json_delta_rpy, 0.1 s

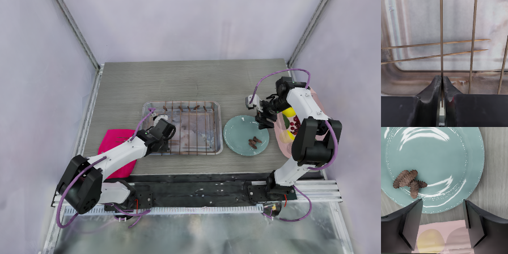R 302 -293 104, 8 49 -87, 99 -17 0, 60. L 226 159 57, 51 -3 -86, -6 -100 0, 2. Camera -154 37 941, 47 -1 -88, -5 -100 -1

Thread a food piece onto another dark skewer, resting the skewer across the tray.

{"left": {"position": {"x": 0.2, "y": -0.4, "z": 0.1}, "grip": 0.00}}
